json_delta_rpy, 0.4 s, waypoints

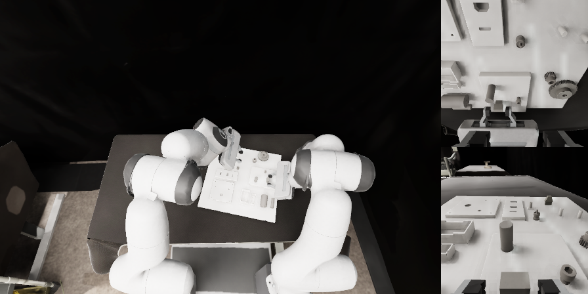R 446 -231 43, 20 85 -49, 97 -23 0, 39. L 529 -75 153, -17 -68 -71, 97 -24 0, 39. Camera -81 49 1200, 54 -2 -84, -3 -100 1

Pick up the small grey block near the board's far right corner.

{"right": {"position": {"x": 2.9, "y": -2.1, "z": -3.0}, "rotation": {"roll": -10.7, "pitch": 2.4, "yaw": -0.2}, "grip": 0.48}, "left": {"grip": 0.51}}
